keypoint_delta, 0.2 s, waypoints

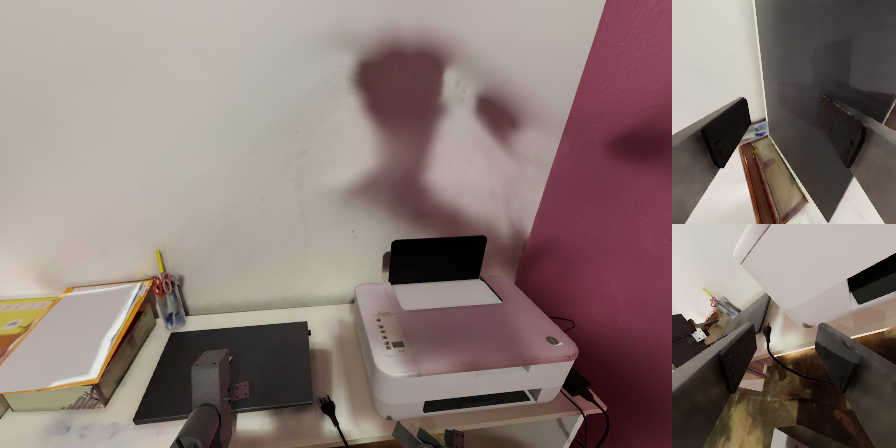R 137 573 341, -48 34 81, 77 61 20, 51. L -226 584 467, -13 50 85, 7 86 -50, 58. Base. Camera 656, 0 43 90, 100 -1 0

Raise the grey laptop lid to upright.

R500502500498494501504501502 L500501500501504498500496502 B483504523
